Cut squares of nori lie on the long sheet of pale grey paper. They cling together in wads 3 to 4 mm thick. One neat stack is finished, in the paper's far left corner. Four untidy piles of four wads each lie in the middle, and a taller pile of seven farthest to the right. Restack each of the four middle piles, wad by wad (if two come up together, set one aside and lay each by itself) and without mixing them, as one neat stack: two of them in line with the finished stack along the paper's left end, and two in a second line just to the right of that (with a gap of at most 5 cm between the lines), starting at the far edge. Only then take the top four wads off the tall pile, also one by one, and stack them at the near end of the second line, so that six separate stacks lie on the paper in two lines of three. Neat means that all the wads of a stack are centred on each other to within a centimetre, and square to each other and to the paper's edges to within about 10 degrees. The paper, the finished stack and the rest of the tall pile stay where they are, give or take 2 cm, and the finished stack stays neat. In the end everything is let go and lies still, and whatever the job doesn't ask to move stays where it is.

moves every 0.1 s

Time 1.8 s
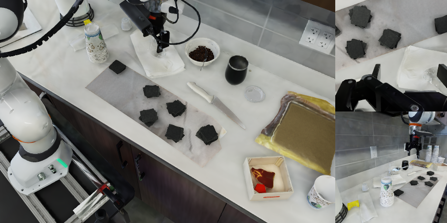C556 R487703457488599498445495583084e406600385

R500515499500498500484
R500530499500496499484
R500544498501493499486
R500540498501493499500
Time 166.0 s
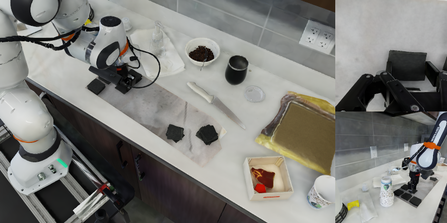C556 R453762457500600500416500555052e417606401

R499501499500499500512
R500496498500500500520
R500492498500500500514
R510486488500497500506
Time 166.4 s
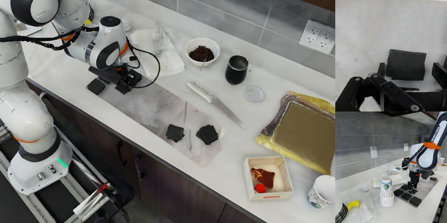C556 R453762457500600500416500555072e417605400

R519480479500493500500
R527478467500491500500
R531479460499491500500
R530481458499491501500
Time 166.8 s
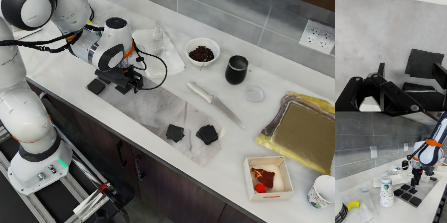C556 R461759451501600500413501549072e416604396

R530485457499491501500
R530489458499491501500
R529492460500491502500
R529493460500491502500
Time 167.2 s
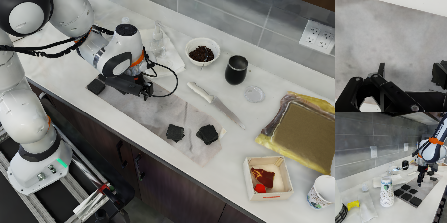C556 R471757440502600500409501542072e416603392

R529494460500491502500
R529494461499491502500
R530494462500491502500
R532493463500491502500
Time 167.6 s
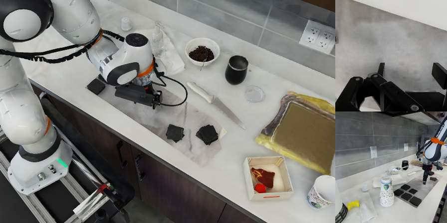C556 R479757428502600500406502535072e418603389

R532494465500492502500
R534495465500491502500
R534496465500491502500
R534498466500491503500
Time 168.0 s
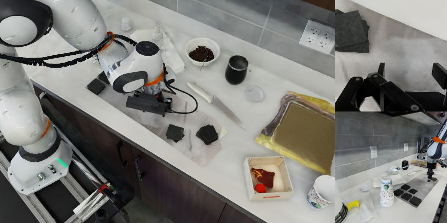C556 R489756418502600500404502527072e420603387

R535500465500491503500
R535501466500491503500
R533502468500492503500
R525502476500494503500
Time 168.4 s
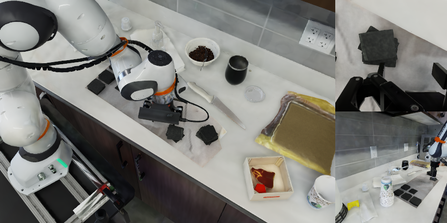C556 R498756408502600499402502521072e424604385

R521504481501494503500
R518505484501493503500
R517506485501493503500
R515506486501494502500
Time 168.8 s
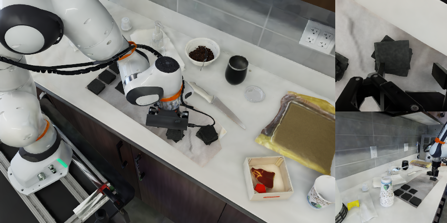C556 R502757403502600499401502515072e427606385

R514505488501495502500
R512504491501496502500
R511504493501496502500
R509506494501495502500
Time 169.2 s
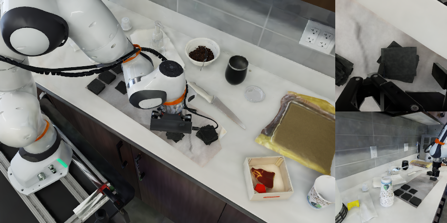C556 R504759401501600499401501512072e430607385

R509507494501494502500
R509508494501493501500
R508505495501495501500
R508503497501497501500
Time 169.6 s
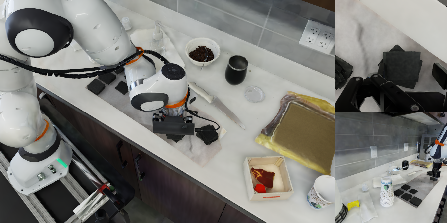C556 R504761400500600498400500508072e432608385

R507501498
R507500498
R507499498
R506499498
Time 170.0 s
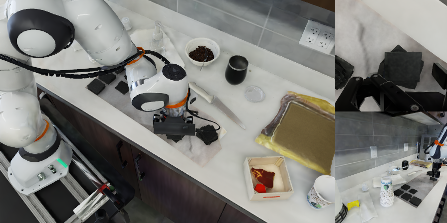C556 R505761400500600499400500507072e433608385

R505499498
R503500498
hold
hold
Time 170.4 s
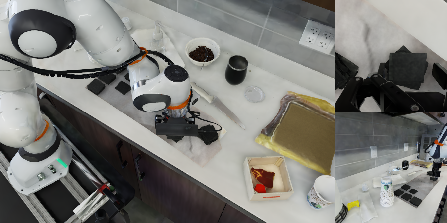C556 R507761399500600500400500506072e433609385

hold
hold
hold
hold
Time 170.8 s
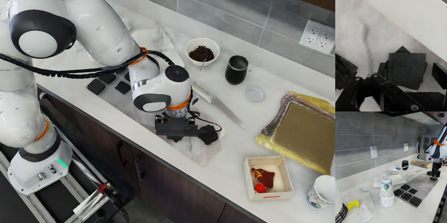C556 R506761399500600499400500506072e433609385

R499499500500500500460
R499499501500500499460
R500499500500500499460
R500499501500500499460
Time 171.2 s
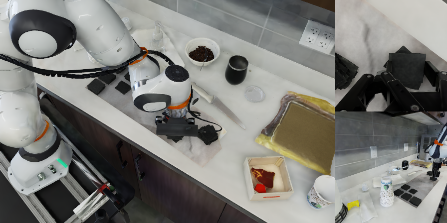C556 R507761399500600500400500506050e433609385

R499496500500500500460
R498492500500500500460
R489486510500508500460
R480480521500516500460
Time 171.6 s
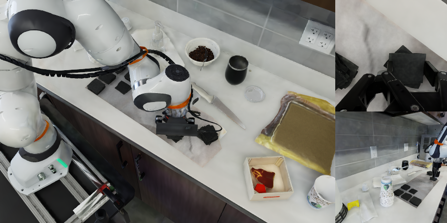C556 R506760400499600500400499509049e432608385

R479481521500515499490
R472480526500517499490
R469481526500517499490
R468483524500518500490
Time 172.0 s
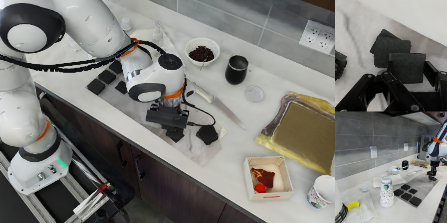C556 R502756407500600500403500522049e427606386

R473485519499514500490
R473475519499518499490
R473465520499522499490
R478469515499517499490
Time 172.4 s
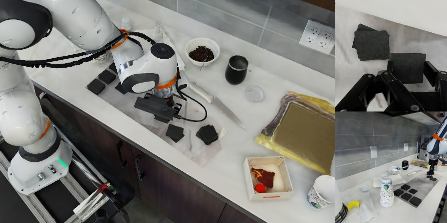C556 R495751414499600500409499541049e420603385

R483476509499511499490
R488487502499506499490
R491495498499503499490
R493498498
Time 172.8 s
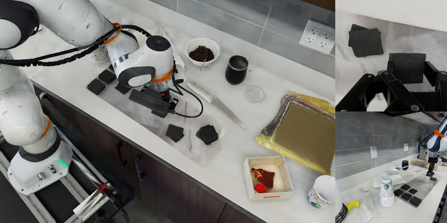C556 R493746416499600501411499546049e415601383

R494499499
R496498500
R497497501
R498497501
